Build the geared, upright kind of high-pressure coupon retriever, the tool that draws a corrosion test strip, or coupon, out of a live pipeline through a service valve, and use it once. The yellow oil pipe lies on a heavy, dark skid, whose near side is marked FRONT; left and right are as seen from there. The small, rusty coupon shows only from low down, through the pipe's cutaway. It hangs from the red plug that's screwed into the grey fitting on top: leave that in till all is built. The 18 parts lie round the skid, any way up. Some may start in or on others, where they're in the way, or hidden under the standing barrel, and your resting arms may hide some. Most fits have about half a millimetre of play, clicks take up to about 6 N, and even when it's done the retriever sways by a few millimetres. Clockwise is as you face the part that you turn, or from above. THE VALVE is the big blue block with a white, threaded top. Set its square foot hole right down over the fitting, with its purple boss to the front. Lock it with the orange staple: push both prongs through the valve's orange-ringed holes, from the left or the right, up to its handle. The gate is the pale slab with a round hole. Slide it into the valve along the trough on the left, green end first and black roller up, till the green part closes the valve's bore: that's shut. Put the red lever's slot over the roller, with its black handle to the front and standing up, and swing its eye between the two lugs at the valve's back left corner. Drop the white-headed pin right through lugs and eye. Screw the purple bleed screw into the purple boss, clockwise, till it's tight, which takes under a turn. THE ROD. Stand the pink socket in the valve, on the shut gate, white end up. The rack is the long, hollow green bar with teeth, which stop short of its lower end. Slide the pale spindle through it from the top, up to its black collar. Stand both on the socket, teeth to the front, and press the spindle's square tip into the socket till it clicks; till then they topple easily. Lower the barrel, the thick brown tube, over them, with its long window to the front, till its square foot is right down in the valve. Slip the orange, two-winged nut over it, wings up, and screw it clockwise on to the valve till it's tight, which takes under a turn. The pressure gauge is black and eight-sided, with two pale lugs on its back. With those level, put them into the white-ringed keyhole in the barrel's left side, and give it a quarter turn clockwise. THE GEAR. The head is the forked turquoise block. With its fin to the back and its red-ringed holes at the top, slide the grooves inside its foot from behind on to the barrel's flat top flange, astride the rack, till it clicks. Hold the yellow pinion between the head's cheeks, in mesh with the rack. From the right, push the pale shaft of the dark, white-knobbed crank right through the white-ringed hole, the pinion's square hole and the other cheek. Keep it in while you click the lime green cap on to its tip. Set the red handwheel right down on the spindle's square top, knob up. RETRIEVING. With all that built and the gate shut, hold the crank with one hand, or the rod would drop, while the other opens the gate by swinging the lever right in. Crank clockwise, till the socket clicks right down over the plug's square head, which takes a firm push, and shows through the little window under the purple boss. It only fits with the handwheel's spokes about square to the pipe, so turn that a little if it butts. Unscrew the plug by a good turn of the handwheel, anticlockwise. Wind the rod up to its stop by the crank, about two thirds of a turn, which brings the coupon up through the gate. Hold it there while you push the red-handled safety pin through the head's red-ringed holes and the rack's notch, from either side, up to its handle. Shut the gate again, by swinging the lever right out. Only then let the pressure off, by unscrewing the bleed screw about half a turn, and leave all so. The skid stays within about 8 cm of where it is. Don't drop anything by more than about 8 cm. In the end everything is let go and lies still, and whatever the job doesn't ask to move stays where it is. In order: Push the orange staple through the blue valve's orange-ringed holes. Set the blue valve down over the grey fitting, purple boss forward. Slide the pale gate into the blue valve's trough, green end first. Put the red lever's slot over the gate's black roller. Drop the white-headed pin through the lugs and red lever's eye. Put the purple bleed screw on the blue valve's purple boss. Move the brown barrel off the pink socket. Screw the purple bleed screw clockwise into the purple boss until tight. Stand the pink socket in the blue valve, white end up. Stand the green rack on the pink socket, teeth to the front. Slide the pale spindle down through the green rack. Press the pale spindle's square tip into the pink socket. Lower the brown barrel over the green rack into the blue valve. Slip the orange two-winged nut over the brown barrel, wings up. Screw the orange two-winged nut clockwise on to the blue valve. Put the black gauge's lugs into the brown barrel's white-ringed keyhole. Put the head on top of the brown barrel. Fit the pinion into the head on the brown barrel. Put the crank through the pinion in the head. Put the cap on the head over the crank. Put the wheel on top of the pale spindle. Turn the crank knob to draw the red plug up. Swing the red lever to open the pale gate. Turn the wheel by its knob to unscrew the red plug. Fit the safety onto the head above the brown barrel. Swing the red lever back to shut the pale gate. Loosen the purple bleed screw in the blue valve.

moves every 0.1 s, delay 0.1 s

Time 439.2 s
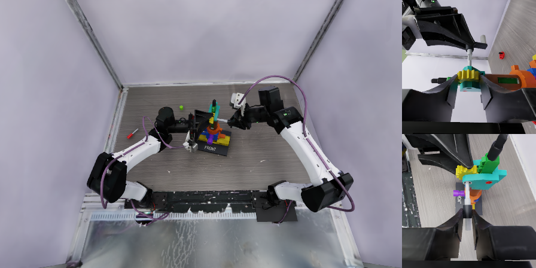C560 R521671361417547528525487596018 L507668363600504500496599489045

hold
R500498500
R499497500
R498497500
R496496501
R494496502
R493496503
R493496503
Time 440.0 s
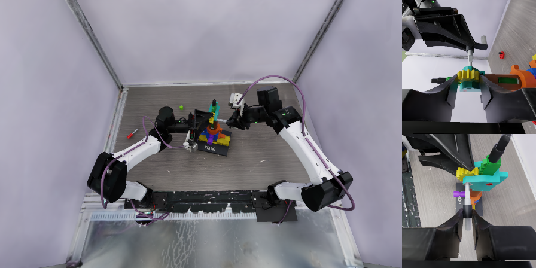C560 R520672361417548528525487596018 L507669364600504500496599489045

R492496503
R491496503 L502500498
R492496502 L502500497
R493497502 L502500498
R494498500 L501500498
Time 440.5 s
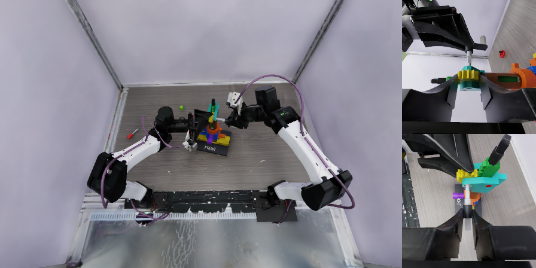C560 R519671362417548529526486596018 L506669364600504501496599490045

R496499500
R499499499
R500498499
hold
hold
R500499498
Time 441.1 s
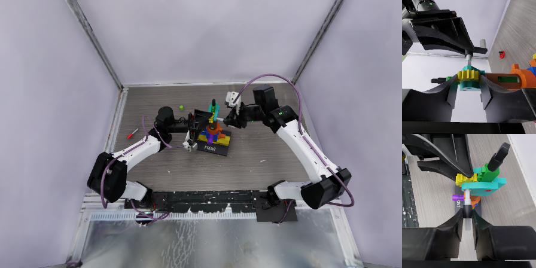C560 R517671362417547529525486596018 L506669364600504500496599489045

R500499498
R500499498
R500499498
hold
hold
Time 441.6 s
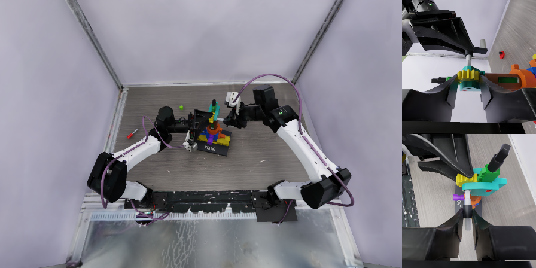C560 R517671362417548528525486596018 L506669364600504500496599489045

hold
R499499500 L500500501
R497499501
R495499502
R493499502
R491499502
R491499502
R492499502
R494499502
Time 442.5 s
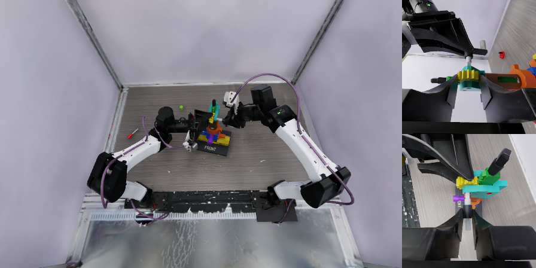C560 R516671362417548529526486596018 L506669364600504500496599489045

R495499501
R495499501
R495499501
R496499501
R497499501
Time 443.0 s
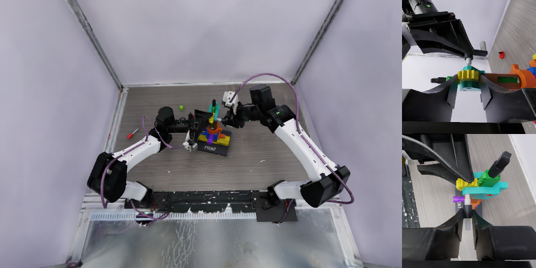C560 R515671362417548529526486596018 L506669364600504500496599489045

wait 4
R497499501
R495499502
R493499502
R492499502
R495499501
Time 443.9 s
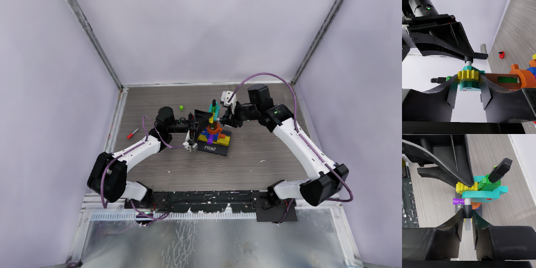C560 R513671363417548528525486596017 L506669364600504500496599489045

R497499500
hold
hold
hold
R498499500
R497499501
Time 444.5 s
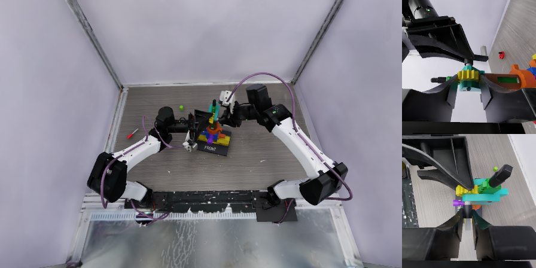C560 R512671363416547528525486596017 L506669364600504500496599489045

R495499502
R494499502
R496499501
R498499501
hold
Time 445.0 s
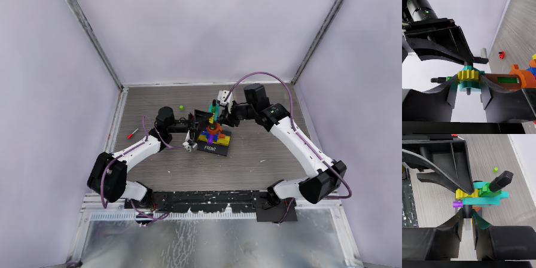C560 R510671364417548528525486596018 L506669364600504500496599489045

hold
hold
L500500501500499500514
L500500501500499500514
L500500501500499500514
hold
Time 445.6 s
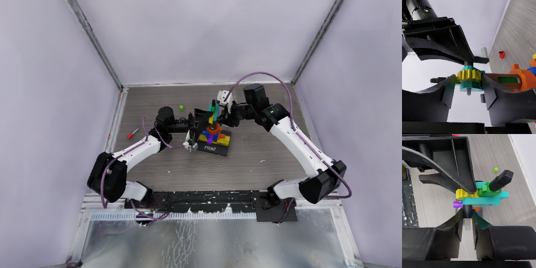C560 R510671363417548528524487596018 L506669364600504501496599489057

hold
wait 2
L480500498
L460500499
L449507504492495499500
L444519509483490498500
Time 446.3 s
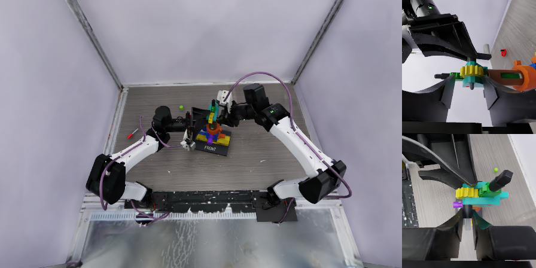C560 R510671364417548528525486596017 L501666366600503503497600491058

L452534516474484496500
L456545524467480495500
L458548534464475493494
L457547542463472493494
L459550546462469492493
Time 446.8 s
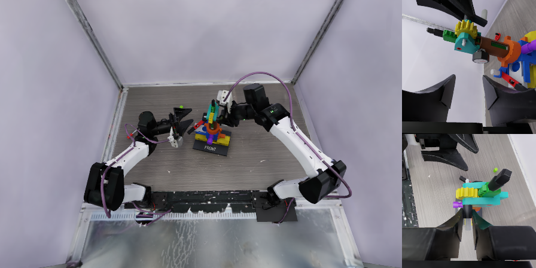C560 R510671364417548528525486596018 L483675374597502525507594466056

L460553548461468492500
L462555547461467492500
L463555547461467492500
L464553547461466493495
L465548548462466493495
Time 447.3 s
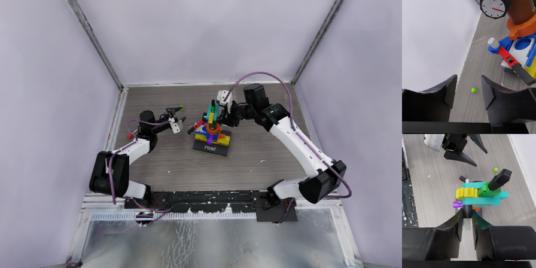C560 R510671364417548528525486596018 L472690390585510552529574439051

L466547546462466493494
L467550543462466493500
L469553540461466493500
L471554537461466493500
L474553533461466493500
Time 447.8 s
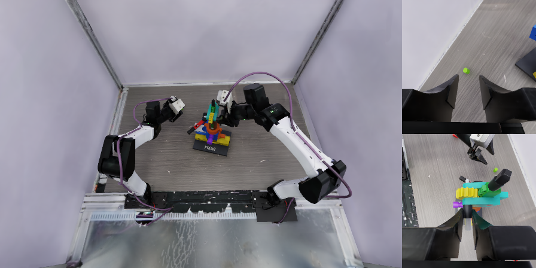C560 R510671364417548528525486596018 L462705410560533573561540432045

L477553529461466493500
L483551523463468493500
L487548519464469494500
L494543512469474495500
L503537507473478496500
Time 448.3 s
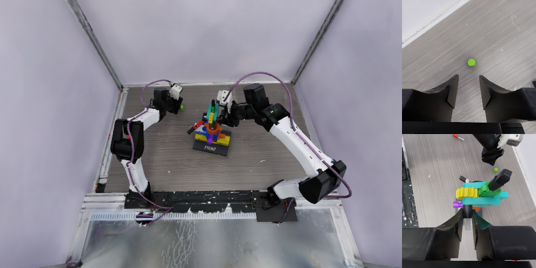C560 R510671364417548528525486596018 L456719425536558574586511450045

L504529498481485497500
L501521493487491498500
L496516490491495500500
L495511494494497500500
L496508496496498500500
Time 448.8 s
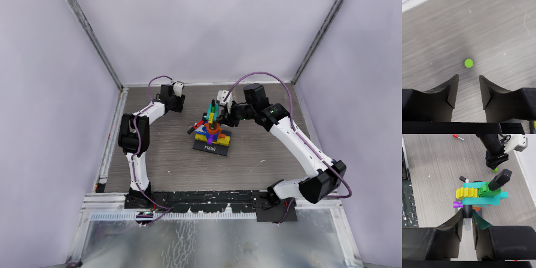C560 R510671364417548528525486596018 L458726426528569567592500462045

L496507498497498500500
L497506499
L498505499
L500503499
L500501500
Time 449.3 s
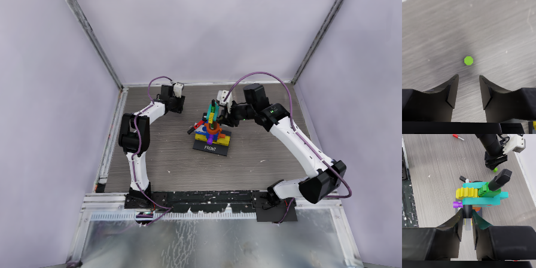C560 R510671364417548528525486596018 L458727425527571565593499463045

hold
hold
L502505507
L504510512
L504511513
L504513511
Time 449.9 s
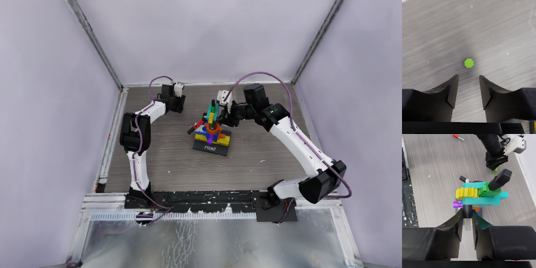C560 R510671364417548528525486596018 L458729427527571565593499463045

L503509510
L504505511
L503502511503500499500
L503502510503500499500
L503501510503500499500
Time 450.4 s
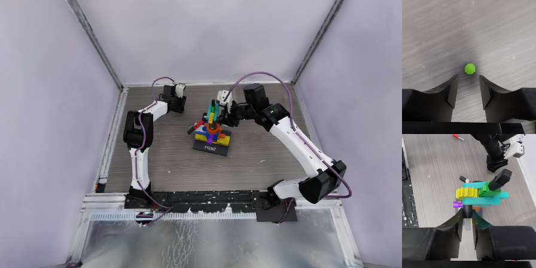C560 R510671364417548528525486596018 L459734429526573564593499463045

L504502511503500499500
L504502511503500500500
L503501509503500500500
L503499507
L503497505503500499500
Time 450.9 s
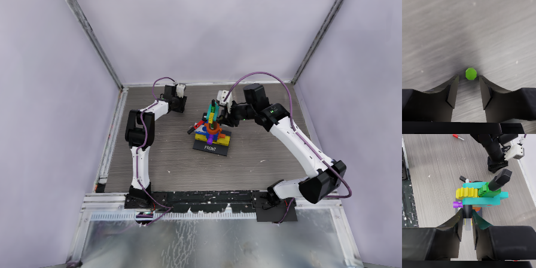C560 R510671364417548528525486596018 L459736431526573564593499464045

L503495505503500499500
L503495505503501499500
L503496504
L503496504
L502497503
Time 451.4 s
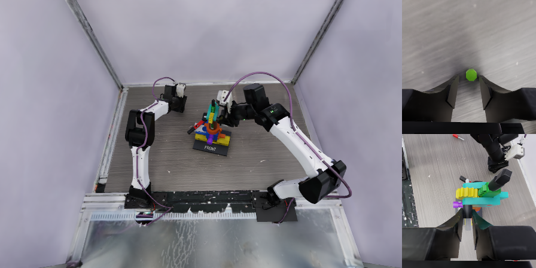C560 R510671364417548528525486596018 L459736432526572564593499464045

L502498502
hold
hold
hold
hold
